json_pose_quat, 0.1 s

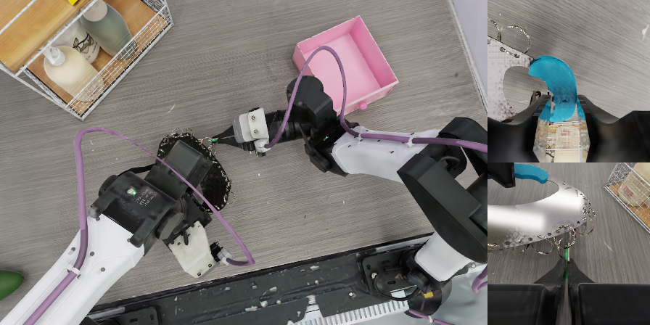R 319 19 92, 6 98 -17, 96 -1 27, 4. L 226 126 109, 1 -2 -100, -46 89 -2, 28. Camera 141 5 764, 18 -4 -98, -22 -98 0
{"right": {"position": [0.319, 0.019, 0.092], "rotation": [0.373, -0.477, -0.597, -0.526], "gripper": 0.004}, "left": {"position": [0.226, 0.126, 0.109], "rotation": [0.004, -0.237, 0.971, -0.010], "gripper": 0.028}}

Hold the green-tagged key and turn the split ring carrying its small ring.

{"right": {"position": [0.325, 0.011, 0.081], "rotation": [0.297, -0.410, -0.663, -0.551], "gripper": 0.000}, "left": {"position": [0.232, 0.114, 0.085], "rotation": [0.014, -0.232, 0.971, -0.061], "gripper": 0.000}}
